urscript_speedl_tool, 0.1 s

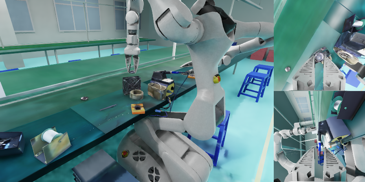R 315 274 977, -94 14 -31, 19 97 -12, 40. L -31 288 1005, -2 100 1, 97 2 -24, 39. Camera 462, 0 40 91, 100 -1 0

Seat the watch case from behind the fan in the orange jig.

speedl(in_tool([0.000, 0.000, 0.000, 0.00, 0.00, 0.00]), a=5) # right
rq_move(168) # right
speedl(in_tool([-0.055, 0.023, -0.006, -0.03, 0.05, -0.09]), a=5) # left
rq_move(184) # left
